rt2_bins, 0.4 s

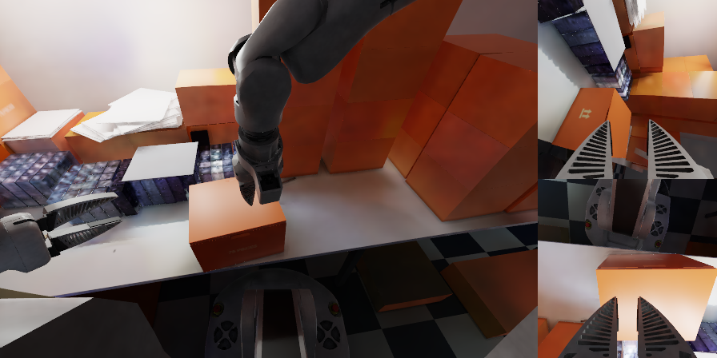R 249 54 254, 21 5 -98, -26 97 -1, 32. L 181 378 298, 75 -57 -33, 27 -20 94, 58. Base. Head 0 44. Camera -117 25 682, 72 0 -70, 0 -100 -1

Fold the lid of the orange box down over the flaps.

0 131 120 145 128 129 128 128 127 128 125 128 129 128 127 128 128 128 128 128
